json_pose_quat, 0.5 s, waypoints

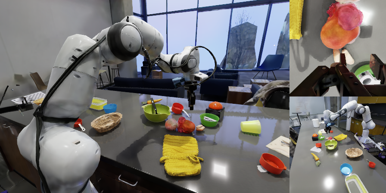R 695 -2 153, 1 -4 -100, 79 62 -2, 42. Camera -37 -377 504, 65 69 -33, 71 -70 -6
{"arm": {"position": [0.695, -0.002, 0.153], "rotation": [0.013, 0.438, 0.899, -0.017], "gripper": 0.042}}

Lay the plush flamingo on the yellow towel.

{"arm": {"position": [0.655, 0.025, 0.136], "rotation": [-0.002, 0.499, 0.866, -0.003]}}
